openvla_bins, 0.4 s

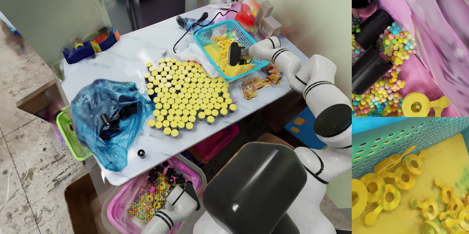R 327 -315 1025, -2 -19 98, 0 -98 -19, 26. L -52 431 851, -20 56 80, 32 81 -49, 15. Camera 838, 0 -45 -89

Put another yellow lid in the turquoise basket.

127 110 93 128 128 127 104 128 127 127 127 128 128 0
